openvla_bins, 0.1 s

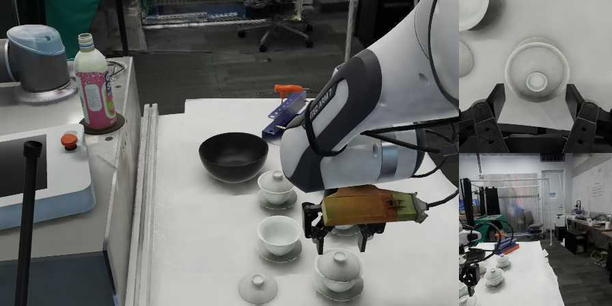R 194 166 877, 4 83 56, 100 -6 2, 66. Camera 732, -4 -83 -55

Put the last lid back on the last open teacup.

117 129 129 128 129 128 254
